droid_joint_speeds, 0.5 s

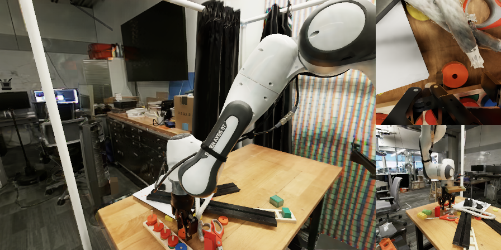R joints -5 28 19 -126 -15 150 -54, 528 144 21, -2 -1 -100, -98 18 2, 51. Camera 127 479 530, 72 -65 -24, -68 -73 -3

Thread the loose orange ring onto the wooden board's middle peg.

[0.00, 0.00, 0.00, 0.00, 0.00, 0.00, 0.01, 0.38]
